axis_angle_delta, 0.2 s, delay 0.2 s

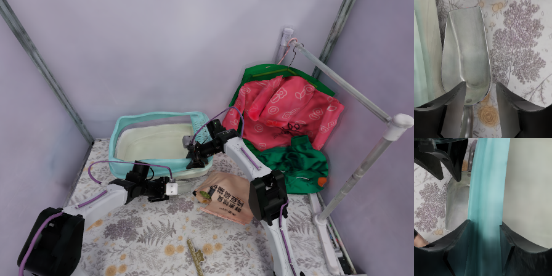R 447 12 171, -10 90 -43, 97 18 15, 33. L 370 108 74, 25 -66 -71, -94 1 -34, 38. Camera -54 -48 873, 67 -3 -74, -5 -100 -1

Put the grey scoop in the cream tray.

right position: 0.0 0.0 0.0; gripper: 0.0
left position: 0.3 -0.5 -4.3; rotation: 0.48 0.61 0.63 2.7; gripper: 3.9
